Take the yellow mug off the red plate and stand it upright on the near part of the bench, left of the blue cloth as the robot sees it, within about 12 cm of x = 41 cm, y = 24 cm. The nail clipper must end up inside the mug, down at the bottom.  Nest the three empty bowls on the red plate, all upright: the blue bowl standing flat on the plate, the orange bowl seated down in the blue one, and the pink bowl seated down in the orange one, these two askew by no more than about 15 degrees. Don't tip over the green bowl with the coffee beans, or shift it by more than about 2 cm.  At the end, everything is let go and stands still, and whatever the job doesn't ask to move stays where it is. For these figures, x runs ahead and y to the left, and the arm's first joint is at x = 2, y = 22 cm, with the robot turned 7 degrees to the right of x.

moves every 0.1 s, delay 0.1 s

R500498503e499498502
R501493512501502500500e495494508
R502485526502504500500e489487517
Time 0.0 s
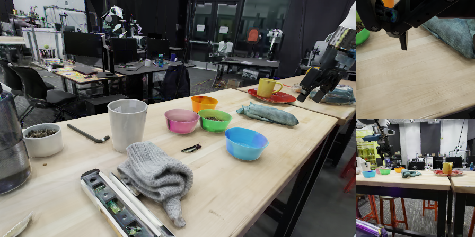C523 R605547396482597516411491456086e654478271

R504475545503507500500e481479530
R506467565504510500500e472471544
R508463583504512500500e464466559
R508462599504514500500e458464574
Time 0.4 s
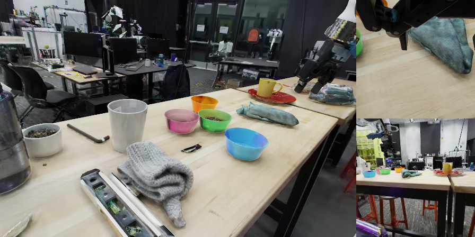C523 R606540405483596521409493460086e651474277

R509465612504515500500e454466588
R509469624505516500500e452472600
R510475633506516499500e452481609
R507485601504511499500e464489585
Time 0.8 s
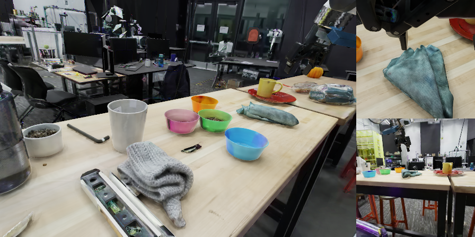C523 R609529434486594530404495473086e640466296

R508491603504511499500e466498588
R509494609505511499500e468507592
R512496621508512499500e469517601
R514505628508512499500e471527608
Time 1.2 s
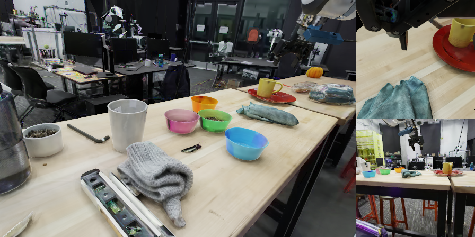C523 R612527462491593536402497483086e631464320

R514516628508511499500e475538609
R514524621508510499500e480546604
R514528612508509500500e485552595
R513529599508508500500e490554583
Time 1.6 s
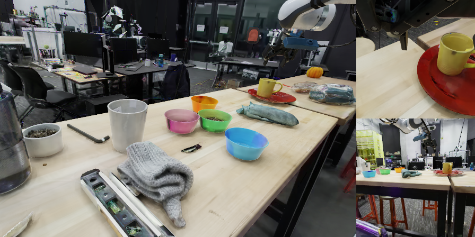C523 R617532495497590543400500493086e624472346

R512526585507507501500e494553571
R510522570507506501500e497549557
R507516555506504501500e499541544
R504508540505503501500e500531531
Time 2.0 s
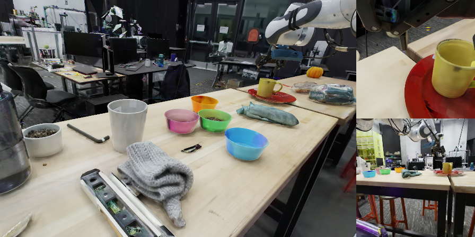C523 R621543516501588548400501499086e622485365

R501500527504502502500e501520519
R499494517503501502500
R499492511503501502500
R499492508
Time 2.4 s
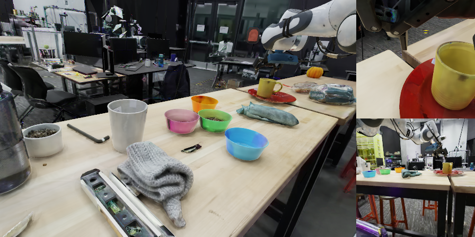C523 R622546523502587550400502500086e622491371

R499494506
R499495506
R499496505
R500498504
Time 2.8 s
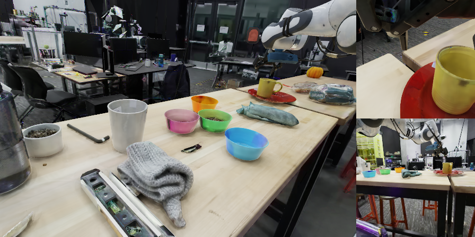C523 R622544524501586551400501501086e622491372

R500500502
hold
hold
hold
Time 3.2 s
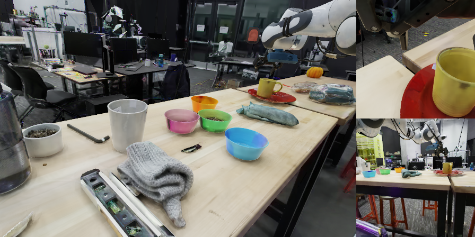C523 R622544524501586551400500501086e622492372

hold
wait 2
R502510502500500500460
R505519503500500500460
R505521504500500500464
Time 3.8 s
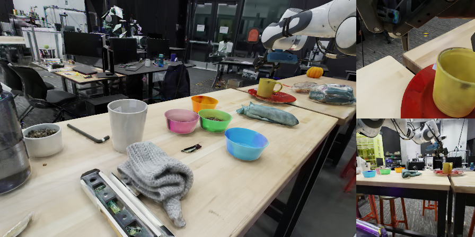C523 R622545525501586552400500501078e622492373

R505523505500500500463
R503520505499499500472
R502517504499499500482
R501513505500499499492
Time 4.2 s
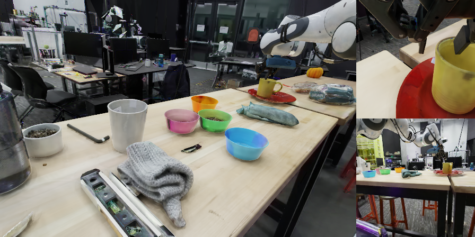C523 R623551527501586551400499502039e622494374

R501508505
R500507505
R500507505
R500507506
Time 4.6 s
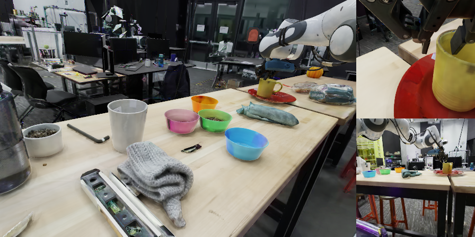C523 R624554528501586551400500502036e622496376

R501508506
R501505505
R501503504
R500501503
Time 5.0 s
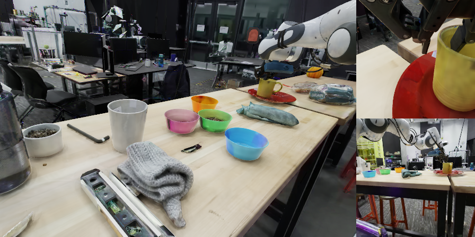C523 R624557529501586551400500502036e622497377

R500500502
hold
R500500501500499500464
R500500501500499500464
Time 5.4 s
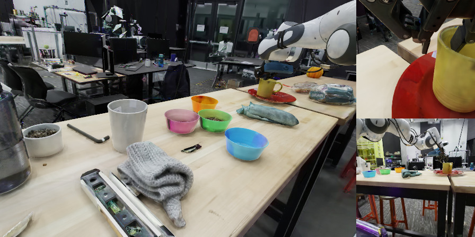C523 R624557529501586551400500502034e622498377

R500500501500498500468
R500500500500498500478
R499500500500499500487
R499500500499499500489
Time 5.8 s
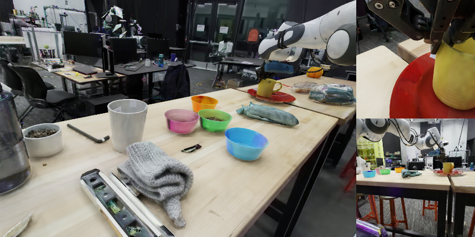C523 R624557529501586552400500502011e623498377

R498500499499499500489
R498500499499500500489
R499501499
hold
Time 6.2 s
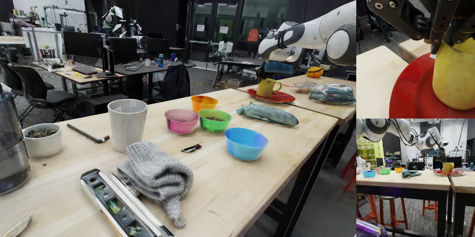C523 R624556530500586552400500501011e623498377

hold
hold
hold
hold
hold
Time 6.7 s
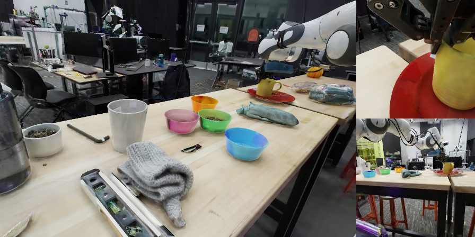C523 R624556530500586551400500501011e623499378

hold
R500492499
R500483499
R501470499
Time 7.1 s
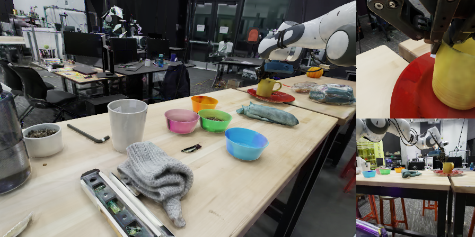C523 R623556529500586551400500501011e623499378

R501458500
R503464500
R505474500
R506485499
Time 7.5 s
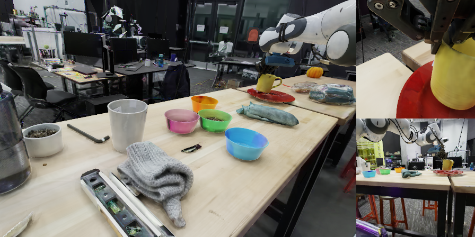C523 R622548529500587550400499500011e623499378

R506491499
R505493499
R505493499
R505493499
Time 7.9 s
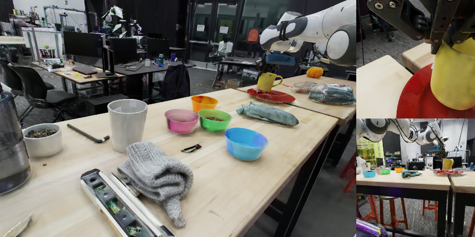C523 R623547529500586550400499500011e623498378

R504494499
R502495498
R500497498
R500500498
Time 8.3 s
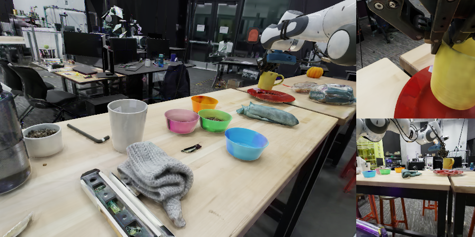C523 R624545530500586551400499501011e623498377

R500501498
R500502498
R500502498
R500502498
hold
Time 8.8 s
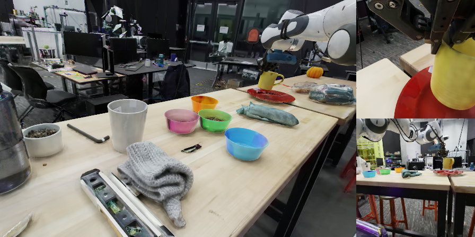C523 R624545529500586551400499502011e623498377

hold
hold
hold
hold
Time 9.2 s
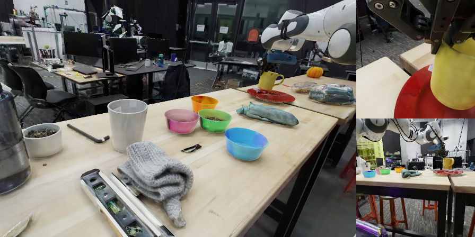C523 R624546529500586551400500501010e623497377

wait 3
R498499500e500499499
R491496496501500501490e499494495
R480491489500500503490e497486489
R467485478499500506490e496476480
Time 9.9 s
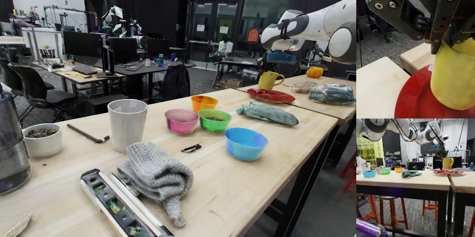C523 R623545528501586550400500502010e623496376

R453479466498500508490e495467470
R442474453497500509490e494458460
R432472439496500510490e495451449
R424471423495499510490e496447438
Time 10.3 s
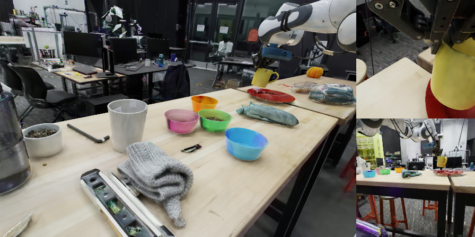C523 R609539521494587549400492502010e621489369

R419473408495498509490e499446428
R417475393495497507490e502447418
R445485417496498504490e504461436
R448488408497498503490e506465430
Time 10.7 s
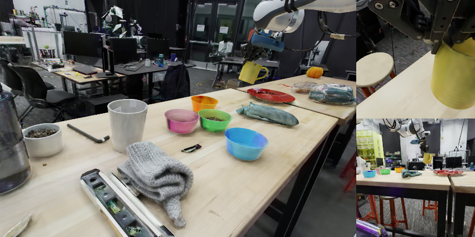C523 R583530497485588545401484500010e619476352

R451493399497498502490e509469424
R446498382497498500490e512472412
R447502367498498498490e516477402
R468502401e514485424
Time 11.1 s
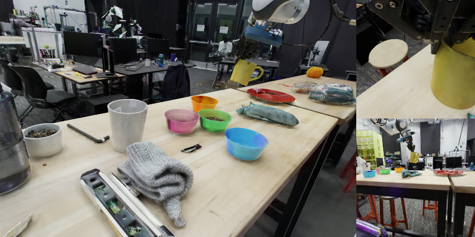C523 R564528468483590540402482498010e621467332

R481508401502499497490e516491421
R493515403503500495490e518498420
R498524397504501494490e520504414
R503529395505501492490e523510411
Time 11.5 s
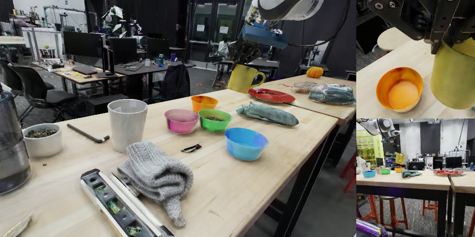C523 R554532436486591539401487496010e625464309

R513531402507502492490e525517412
R523532416508503492490e525522418
R529530432509504493490e524525427
R531527448509504494490e521526437
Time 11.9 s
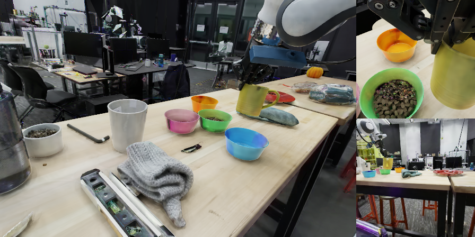C523 R556543406496591542400497496010e631467286

R528521462509504495490e517524449
R522514474508503497490e513521461
R513506486506502498490e508515474
R503498495504501500490e503508486
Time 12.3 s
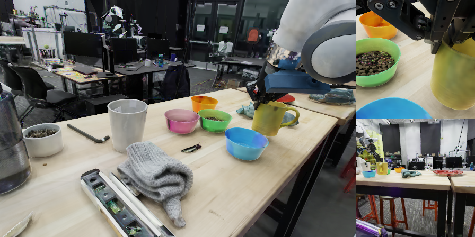C523 R566553392504588547400505501010e637474271

R496493501
R492491504
R490491505
R490492505
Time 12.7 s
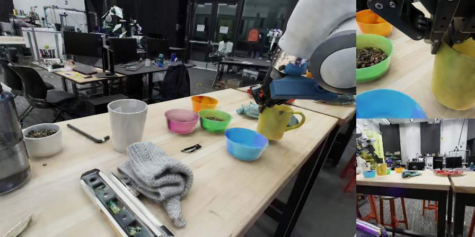C523 R569553391505587549400505502010e638476267

R491493504
R492494503
R494496503
R496499502
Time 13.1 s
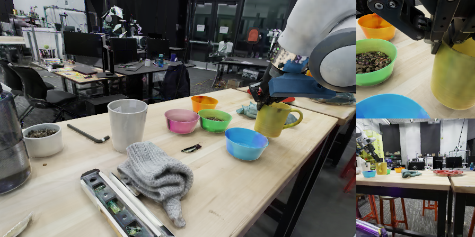C523 R567552391504586551400504501010e638476268

R499501502
hold
hold
hold
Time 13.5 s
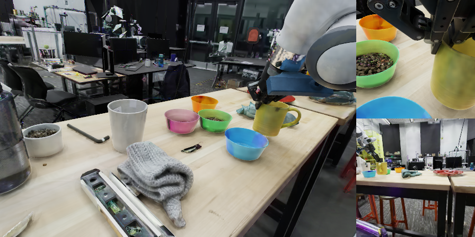C523 R566552392504586550400504501010e637475269

hold
hold
hold
hold
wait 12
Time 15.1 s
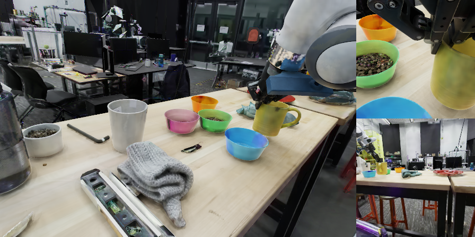C523 R566551392504587550400504502010e637475269

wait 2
R500506499
R499511499500499499490
R499514498
R498515499
R497512501
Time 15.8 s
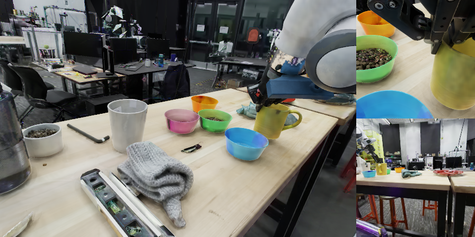C523 R567554391506587549400506501010e637475268

R496511503
R495511505
R495512505
R495512506
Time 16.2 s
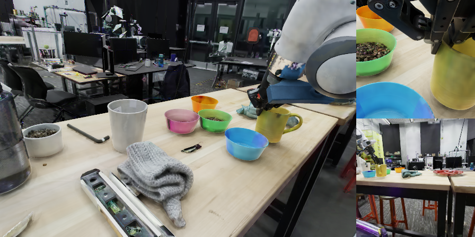C523 R567556390506587549400507500010e637475268

R495510506
R494507506
R494505506
R494503506
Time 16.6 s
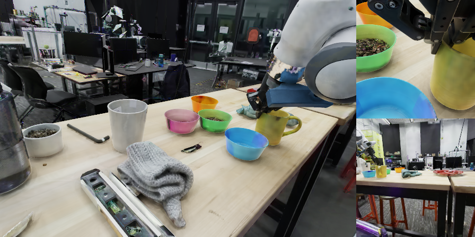C523 R567558390506587549400507500010e636475269

R495503506
R495503506
R496503505
R497502503
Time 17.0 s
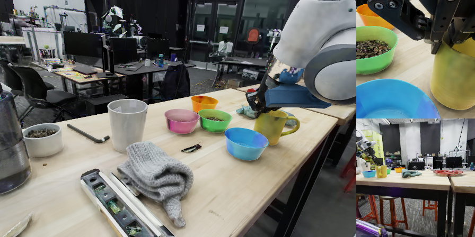C523 R566559391505587549400505501010e636475269

R499501502
hold
hold
hold
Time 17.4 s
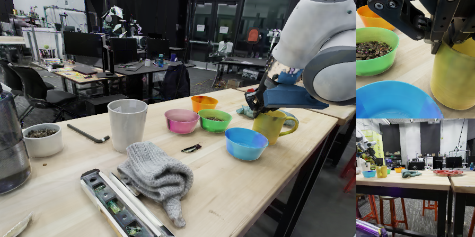C523 R566559391504587550400504501010e635474270

R500501500500500498517
R500501500500500498517
R500489495500500499525
R499476489500500499516
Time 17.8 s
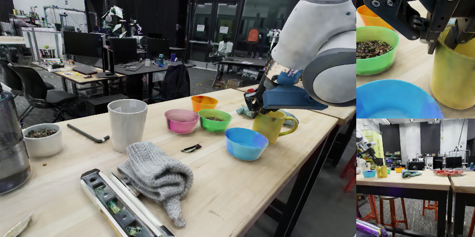C523 R566559391505586550400505501024e635474270

R499458489500500499507
R501445488
R502455489
R503470490
